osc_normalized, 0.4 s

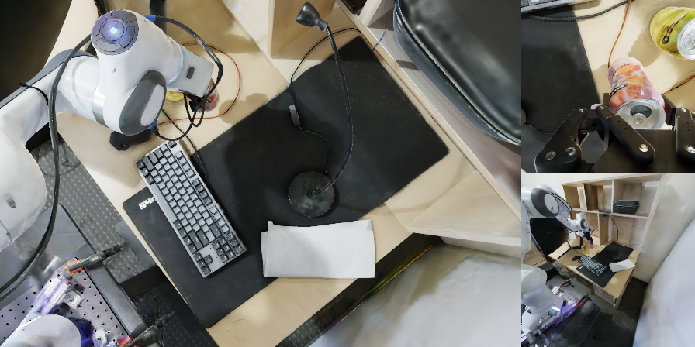R 676 261 164, 20 -4 -98, 26 97 1, 65. Camera 621 -42 989, 6 8 -100, 80 -60 0

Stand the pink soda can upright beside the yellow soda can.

[0.021, 0.078, -0.216, 0.000, 0.000, 0.000, -0.48]
